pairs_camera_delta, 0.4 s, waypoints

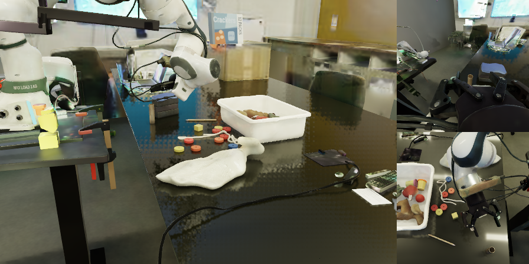R -169 -187 1401, -67 10 74, 71 -23 67, 87. Camera 463, 0 -94 -33

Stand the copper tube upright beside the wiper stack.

position x=+0 y=+2 z=+0 rotation rx=+0.1 ry=-0.3 rz=+0.0 grip=+1
